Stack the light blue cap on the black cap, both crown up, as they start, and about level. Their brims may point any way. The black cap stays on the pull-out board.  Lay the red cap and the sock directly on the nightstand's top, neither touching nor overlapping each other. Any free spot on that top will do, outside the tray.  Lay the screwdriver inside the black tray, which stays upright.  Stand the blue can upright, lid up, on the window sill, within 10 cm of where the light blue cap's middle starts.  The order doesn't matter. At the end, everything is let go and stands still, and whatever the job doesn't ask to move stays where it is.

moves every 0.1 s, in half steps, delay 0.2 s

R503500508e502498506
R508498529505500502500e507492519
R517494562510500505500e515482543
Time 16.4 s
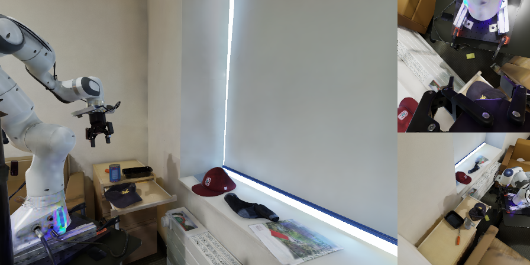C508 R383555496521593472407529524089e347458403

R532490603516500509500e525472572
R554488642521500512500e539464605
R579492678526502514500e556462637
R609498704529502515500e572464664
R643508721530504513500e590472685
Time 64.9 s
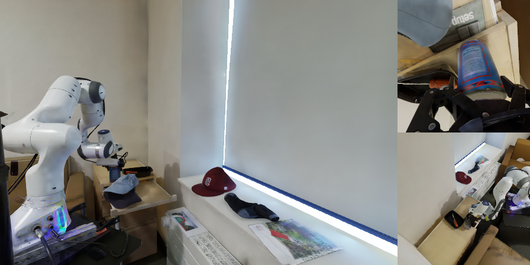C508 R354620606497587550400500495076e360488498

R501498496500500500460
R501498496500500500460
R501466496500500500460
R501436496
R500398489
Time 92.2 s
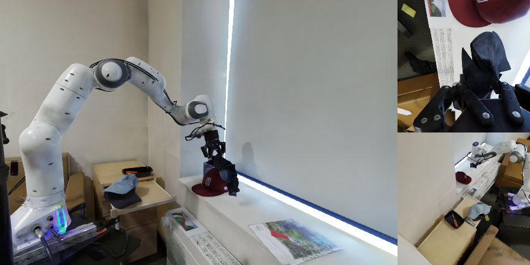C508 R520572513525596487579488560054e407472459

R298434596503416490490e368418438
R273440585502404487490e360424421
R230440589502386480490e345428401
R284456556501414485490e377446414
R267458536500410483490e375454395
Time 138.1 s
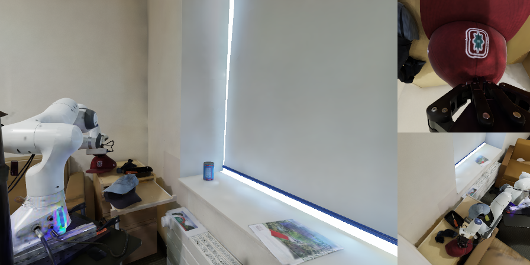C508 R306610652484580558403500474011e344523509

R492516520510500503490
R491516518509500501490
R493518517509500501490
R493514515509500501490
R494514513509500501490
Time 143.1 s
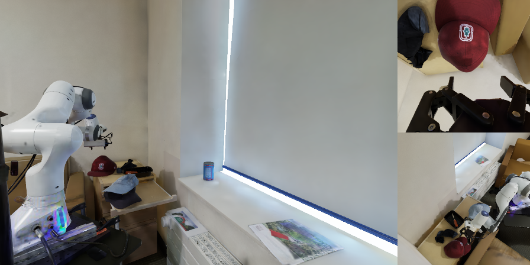C508 R309590640483577562404500474089e346496501

R499502504
R499502504
R499504504
R499504504
R499504504
R498502505
R498502505
R498500505
R498498505
R499498504
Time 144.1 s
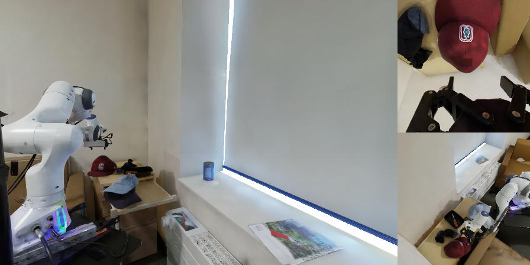C508 R309590640483577562404500474089e346497501

R499498504
hold
hold
hold
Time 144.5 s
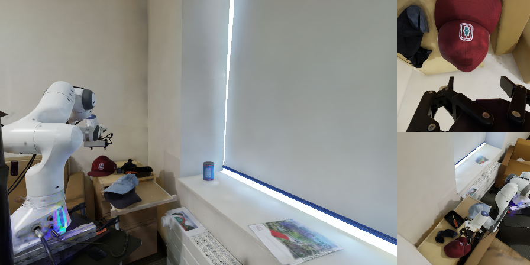C508 R309590641483576562404500474089e346497501

done
